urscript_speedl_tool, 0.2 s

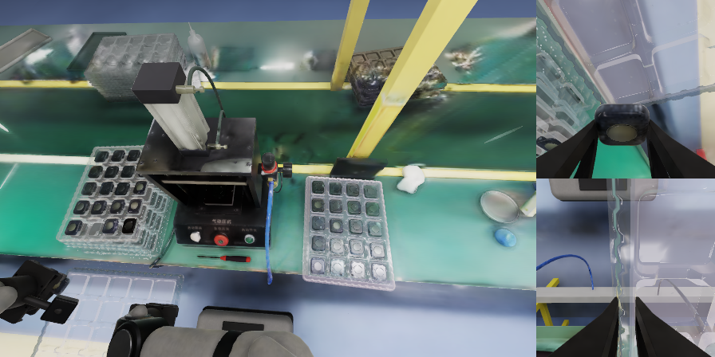R -272 601 -82, 0 100 -1, -100 0 6, 12. L -544 546 -9, -23 97 12, -40 2 -91, 38. Camera 671, -5 90 43, 100 5 0

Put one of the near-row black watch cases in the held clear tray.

speedl(in_tool([0.000, 0.000, 0.000, 0.00, 0.00, 0.00]), a=5) # right
rq_move(255) # right
speedl(in_tool([0.056, 0.132, 0.003, -0.28, 0.00, -0.98]), a=5) # left
rq_move(184) # left
